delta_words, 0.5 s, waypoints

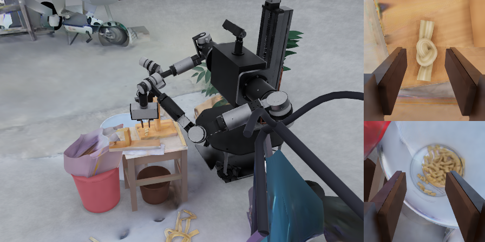R -266 1060 1650, -40 89 -21, -45 0 89, 30. L -195 1004 1426, -3 95 31, 100 0 9, 29. Camera 1529, 0 56 83, 100 0 0

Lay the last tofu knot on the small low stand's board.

R right 0 tipaway 0 open 1 L down 27 away 8 cw 6 open 1
